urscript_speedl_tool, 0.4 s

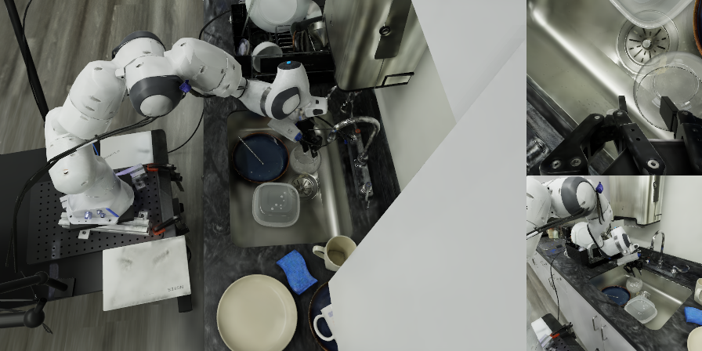R 174 1151 678, 26 91 -33, -58 42 70, 41. Camera 1152, 1 89 45, 100 -1 0

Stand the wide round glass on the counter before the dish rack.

speedl(in_tool([-0.002, 0.001, 0.008, 0.00, 0.00, 0.00]), a=5)
rq_move(135)
